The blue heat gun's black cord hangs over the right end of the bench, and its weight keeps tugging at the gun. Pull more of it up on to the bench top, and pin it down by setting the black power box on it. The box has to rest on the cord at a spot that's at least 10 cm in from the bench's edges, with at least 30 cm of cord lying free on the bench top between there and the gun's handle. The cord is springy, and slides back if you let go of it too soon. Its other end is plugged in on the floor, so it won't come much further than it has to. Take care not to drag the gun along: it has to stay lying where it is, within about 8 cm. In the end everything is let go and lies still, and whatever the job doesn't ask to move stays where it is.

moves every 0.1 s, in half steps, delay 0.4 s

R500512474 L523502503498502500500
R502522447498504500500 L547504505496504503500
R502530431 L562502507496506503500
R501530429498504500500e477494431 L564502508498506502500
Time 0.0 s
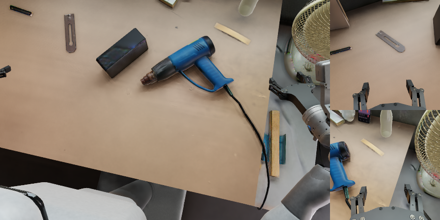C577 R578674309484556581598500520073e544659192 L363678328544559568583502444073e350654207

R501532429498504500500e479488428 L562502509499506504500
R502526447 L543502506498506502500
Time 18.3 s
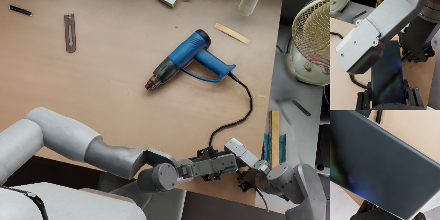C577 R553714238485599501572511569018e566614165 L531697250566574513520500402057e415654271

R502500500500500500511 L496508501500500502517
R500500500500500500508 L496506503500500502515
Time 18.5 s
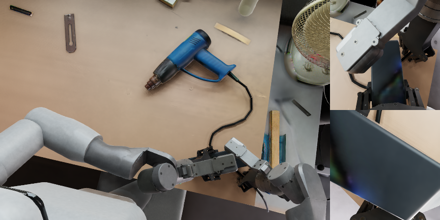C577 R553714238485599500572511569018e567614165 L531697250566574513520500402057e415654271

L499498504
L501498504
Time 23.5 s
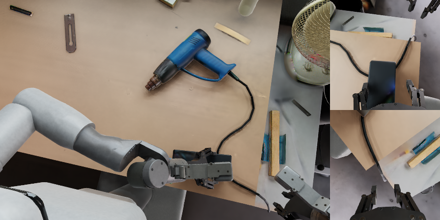C577 R574696223477597512572509569034e553608148 L529691247568573503503501400073e414645280

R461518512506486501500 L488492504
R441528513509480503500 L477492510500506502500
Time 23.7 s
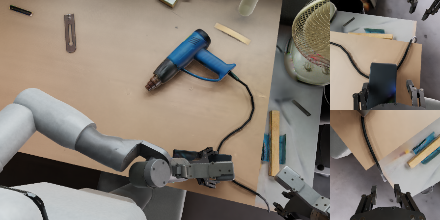C577 R574696223477597512572509569034e553608148 L529691247568573503503501400073e414645280

R433532514509478503500 L470494517500512502500
R443526511507482503500 L474496518500510502500
R453526511505486503500 L472504518501512504500
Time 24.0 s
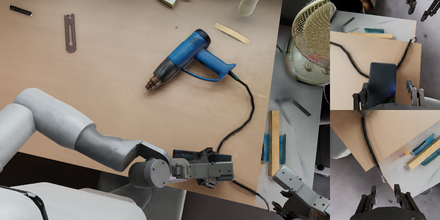C577 R571697224477596513569507572034e553608148 L528690246568574502503501400073e413645281

R461530512504490501500 L472508512501516504500
R471522508502492502500e498520502 L476510516503510504500
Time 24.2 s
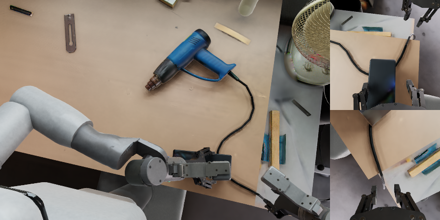C577 R565701226475596514563505578034e553609148 L525690247567574499498500400073e411643283

R479522505e496522503 L489516510
R483522509 L498522502
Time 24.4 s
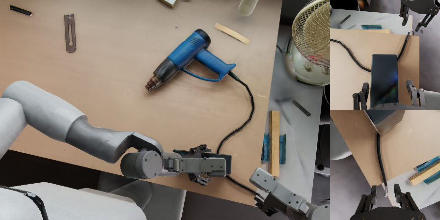C577 R561703227473595515559504581034e553609148 L523690248566575495494499400073e408641285

R486524504 L500524502
R492514501 L500514500
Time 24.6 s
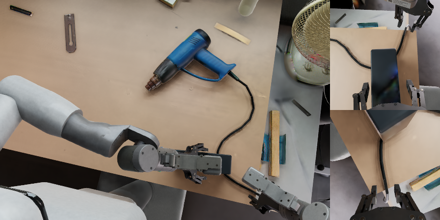C577 R558706228473595514556504582034e553610148 L520691250565576493490500401073e406639287

R494512501 L500510500
R494512503 L502512500
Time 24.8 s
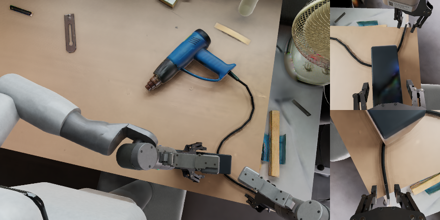C577 R556708229472595515556504583034e554612149 L520693250565576493489501401073e405639287

R494512503 L500514500
R496512503 L500510500e495514491
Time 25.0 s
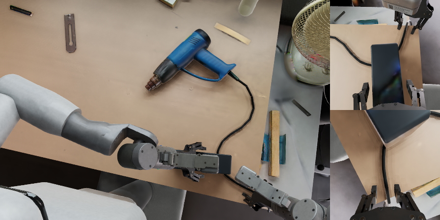C577 R555709229472595515556504583034e554612149 L520695250565576493489500401073e405639287

R496512501 L502508500e495516491
R496510501 L502510500
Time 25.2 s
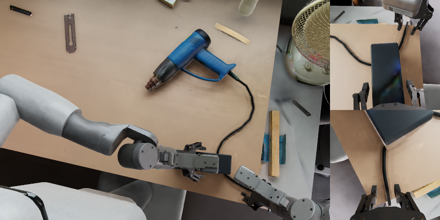C577 R554710229472595515556504583034e554613150 L520696250565576493489500401073e405639287

R494510501 L500510502
R498506500500500498467 L500506500500500498460
